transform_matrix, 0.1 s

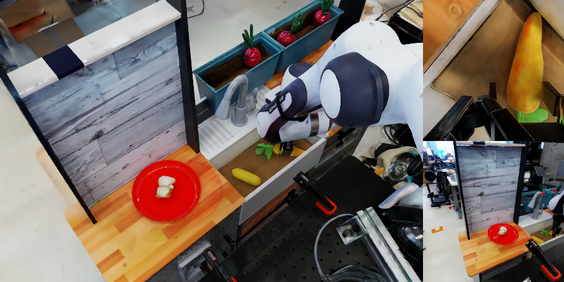R 548 -300 37, 1 -2 -100, -71 70 -2, 56. Camera 154 282 1038, 45 -34 -83, -61 -80 0
matrix: -0.702 -0.712 0.013 0.548 -0.712 0.701 -0.021 -0.300 0.006 -0.024 -1.000 0.037; gripper: 0.056

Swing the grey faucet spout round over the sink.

matrix: -0.673 -0.733 0.097 0.552 -0.733 0.679 0.043 -0.301 -0.098 -0.042 -0.994 0.104
